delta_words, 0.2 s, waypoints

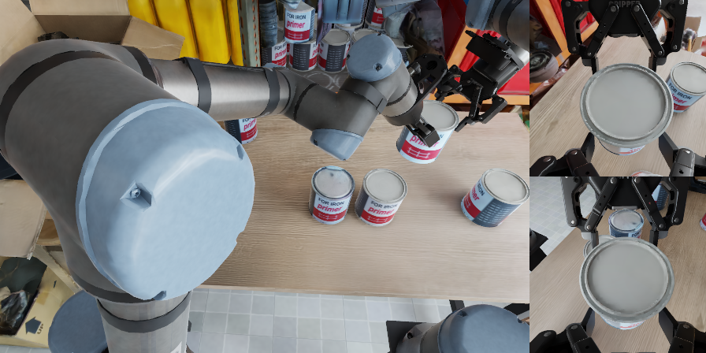R 397 545 565, -56 78 -27, -43 1 90, 76. L 325 543 530, 56 79 27, 43 0 -90, 76. Camera 754, -2 80 60, 100 3 0

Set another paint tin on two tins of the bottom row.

R left 47 up 11 near 24 ccw 2 close 1 L left 38 up 14 near 26 tipaway 1 ccw 2 close 1
